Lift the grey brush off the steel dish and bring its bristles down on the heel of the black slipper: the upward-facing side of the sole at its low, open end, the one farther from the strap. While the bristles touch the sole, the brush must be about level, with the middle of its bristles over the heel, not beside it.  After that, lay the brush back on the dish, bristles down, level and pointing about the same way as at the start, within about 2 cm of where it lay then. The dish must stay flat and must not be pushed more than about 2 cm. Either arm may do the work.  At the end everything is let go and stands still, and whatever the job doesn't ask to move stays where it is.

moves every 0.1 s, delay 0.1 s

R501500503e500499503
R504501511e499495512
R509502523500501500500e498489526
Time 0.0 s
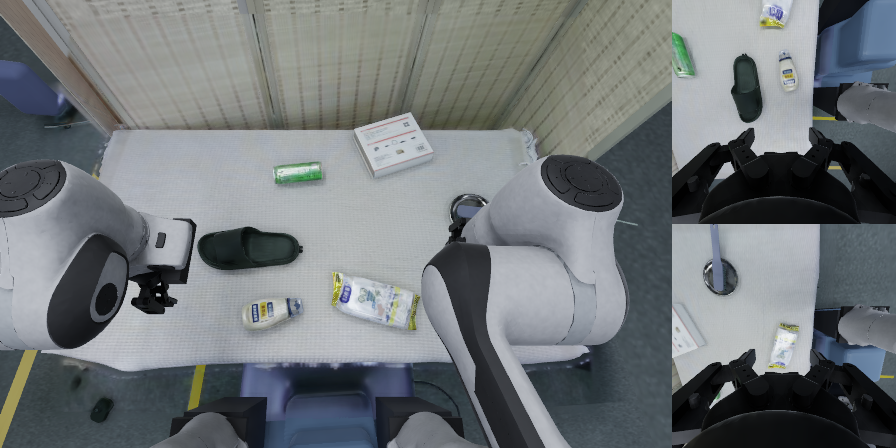C568 R556646292499600499498499400085e556561174 L431649291499600498500498400085e432562174

R516506539500502500500e498483544
R525512555500503501500e498478564
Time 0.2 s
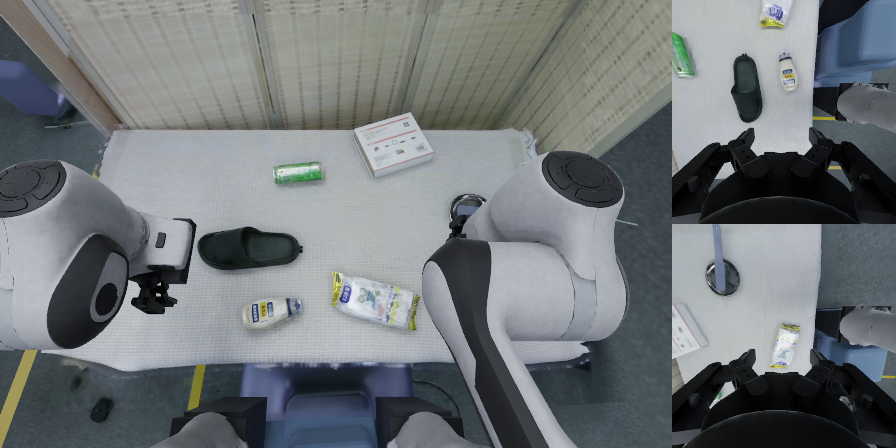C568 R557645295499600500497500400085e555560177 L431649291499600498500498400085e432562174

R534520568499503501500e500476583
R543530578498503501500e504479599
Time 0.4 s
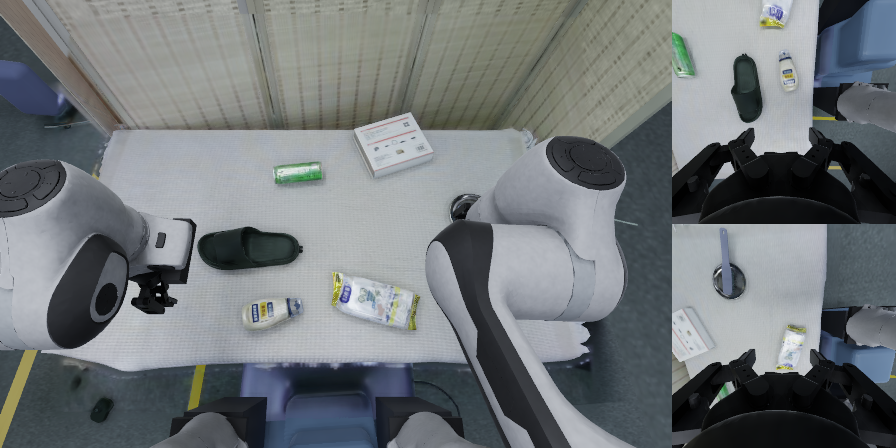C568 R561647302499600501495501400085e555558185 L431649291499600498500498400085e432562174

R550540584498504501500e510485611
R556551587498504501500e516494619
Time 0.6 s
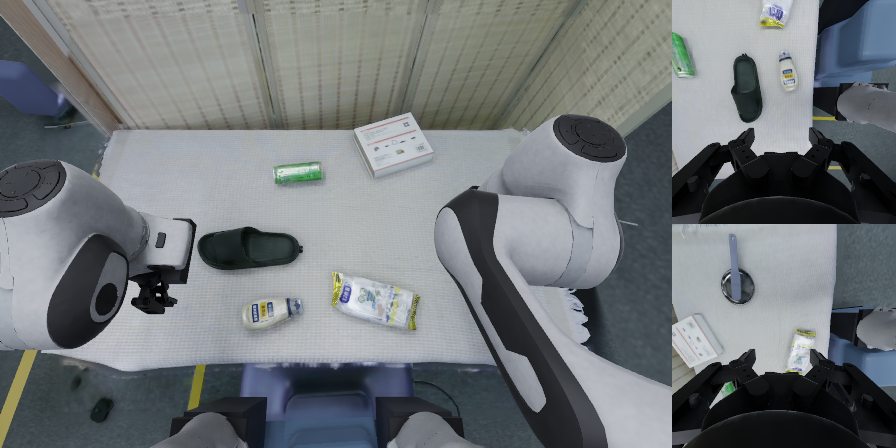C568 R567651313499600502493502400085e555555197 L431649291499600498500498400085e432562174

R562562587498504500500e522505621
R566571583498504500500e527517620
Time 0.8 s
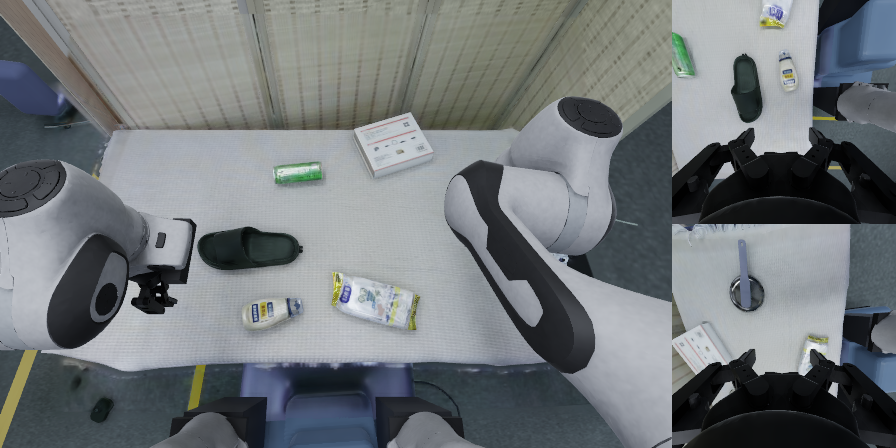C568 R578660327499600502489502401085e558554216 L431649291499600498500498400085e432562174

R569579576498503500500e531528614
R569583567498503499500e534537605
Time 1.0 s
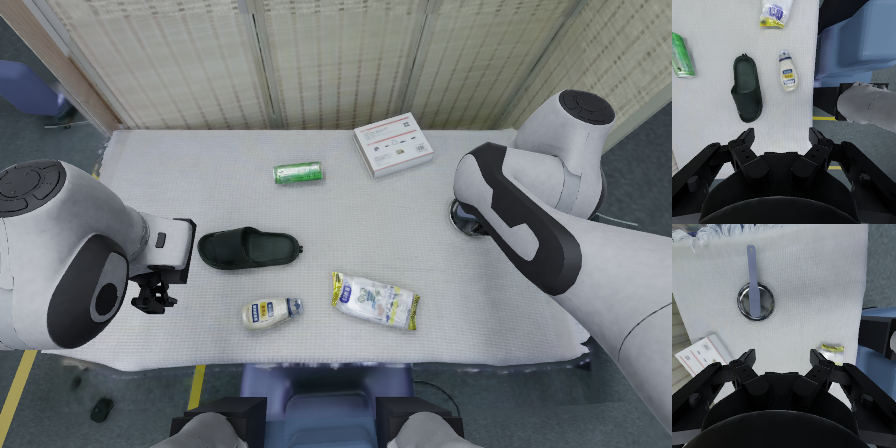C568 R588671337499600501487501401085e562558231 L431649291499600498500498400085e432562174

R565583557498503500500e535543593
R558579547499502500500e534545579
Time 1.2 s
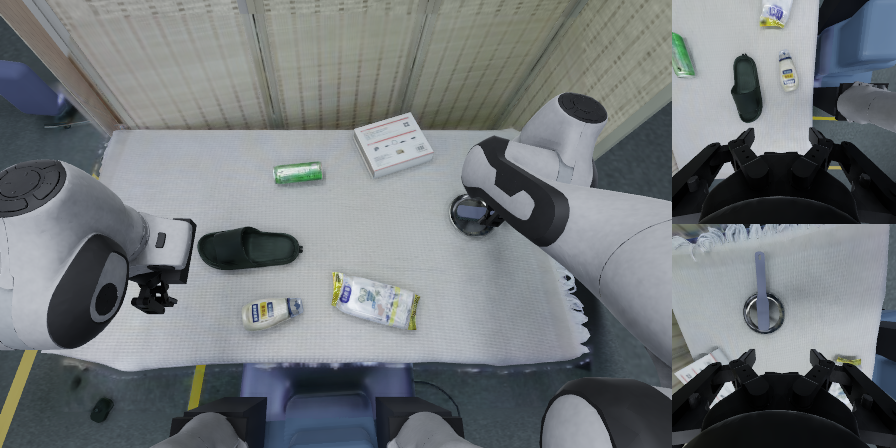C568 R598683344500600500484500401085e567563244 L431649291499600498500498400085e432562174

R549570538500501500500e530543563
R538556529500501500500e525537548
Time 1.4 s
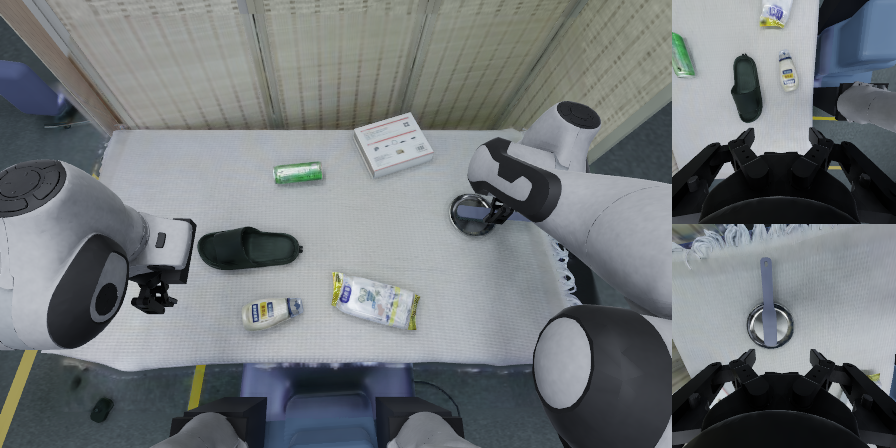C568 R604691347500600499483499401085e570567251 L431649291499600498500498400085e432562174

R525539521e517528532
R513521515e510517518
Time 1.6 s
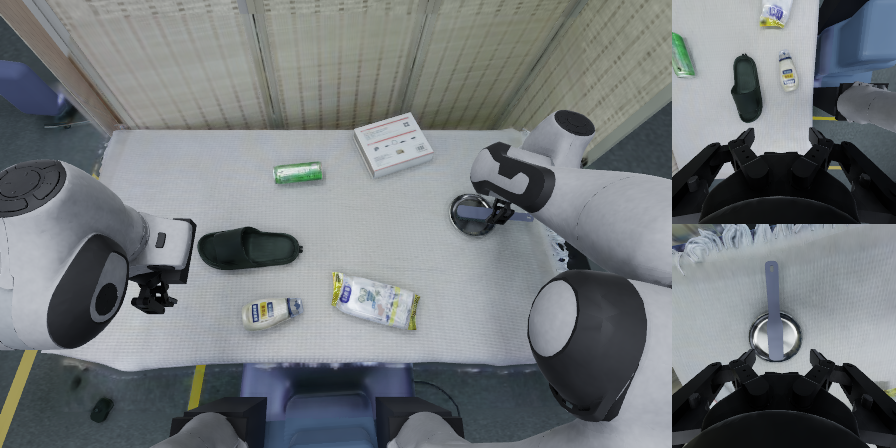C568 R609699350500600499482499402085e573572257 L431649291499600498500498400085e432562174

R506508511
R502501508
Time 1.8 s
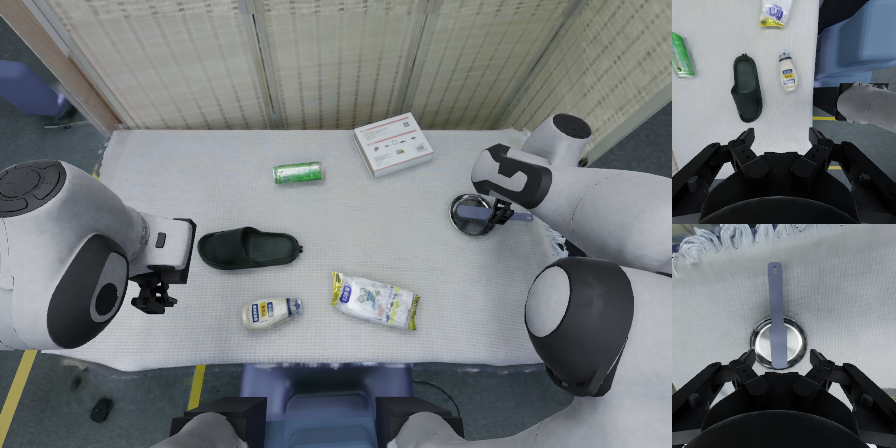C568 R610701351500600498482498402085e574574259 L431649291499600498500498400085e432562174

R500499506
R500501504
